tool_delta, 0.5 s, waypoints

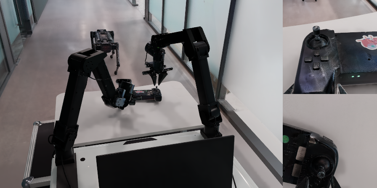R 85 645 1254, -3 100 8, 92 0 38, 22. L -84 689 1177, -2 42 91, 100 1 2, 40. Camera 722, 0 49 87, 100 0 0

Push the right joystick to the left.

R500490515500500500501 L500500500500500500488
